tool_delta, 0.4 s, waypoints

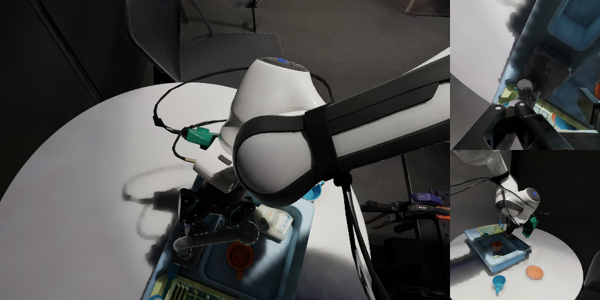R -40 575 111, -34 80 -49, 92 40 1, 52. Camera 721, 0 89 45, 100 0 0

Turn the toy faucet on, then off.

R499503499500500499499
